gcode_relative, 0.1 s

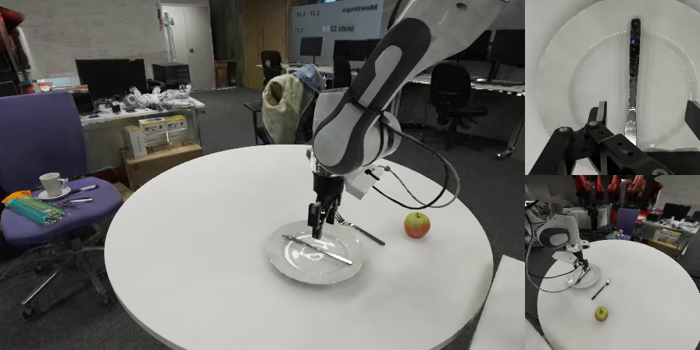R 500 -6 99, 1 2 -100, -15 99 2, 74. Camera 171 533 549, 64 -64 -43, -71 -70 -2

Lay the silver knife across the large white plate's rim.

G91 G1 X2.4 Y0.8 Z7.8 A0.0 B0.0 C-0.2 S87.3
